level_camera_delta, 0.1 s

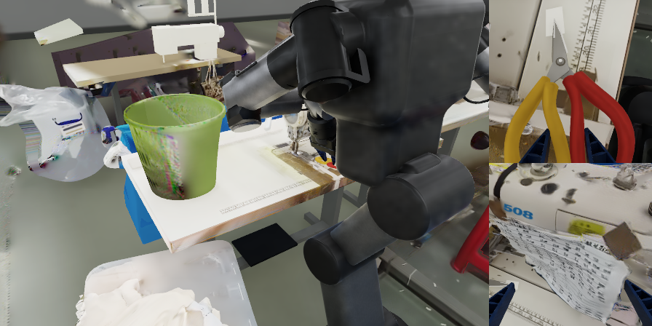R 523 400 1158, -67 60 44, 57 2 82, 101. L 294 568 991, 30 89 33, 71 2 -70, 28. Camera 620, 0 50 86, 100 0 0

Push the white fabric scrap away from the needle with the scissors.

L499500490497501499472
